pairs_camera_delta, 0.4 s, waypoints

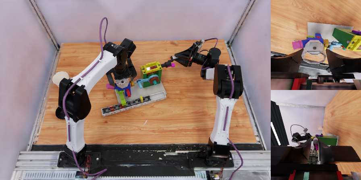R 225 -183 1038, -90 -38 23, 3 46 89, 25. L -64 -45 962, -6 26 96, 93 -35 15, 85. Camera 955, -4 -51 -86

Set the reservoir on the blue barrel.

R: position x=+0 y=+0 z=+0 rotation rx=+0.0 ry=+0.0 rz=+0.1 grip=-1 | L: position x=+1 y=-4 z=-7 rotation rx=+1.8 ry=-0.2 rz=-0.6 grip=+1
